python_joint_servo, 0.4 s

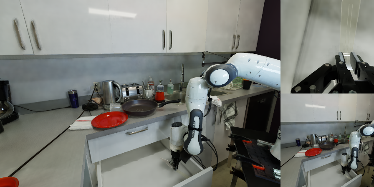R joints 3 66 0 -111 -9 177 32, 509 50 -336, 0 1 -100, 33 94 1, 18. Camera 359 716 375, 51 -83 -23, -86 -51 -6
arm.servo_j([0.058, 1.156, 0.004, -1.930, -0.156, 3.096, 0.563])
arm.gripper.move(0.018)

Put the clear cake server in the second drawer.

arm.servo_j([0.074, 1.219, -0.006, -1.862, -0.150, 3.092, 0.573])
arm.gripper.move(0.000)
